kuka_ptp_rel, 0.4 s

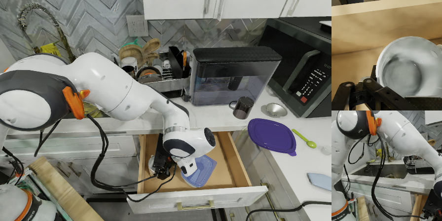R joints -20 39 -18 -105 28 108 7, 431 -240 -151, -27 51 -82, 88 47 0, 85. Camera 171 -476 566, 58 41 -70, 58 -81 0

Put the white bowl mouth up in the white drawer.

PTP_REL {A1 -0.11, A2 0.06, A3 0.12, A4 0.11, A5 -0.03, A6 -0.03, A7 0.02}
GRIP(48.5)
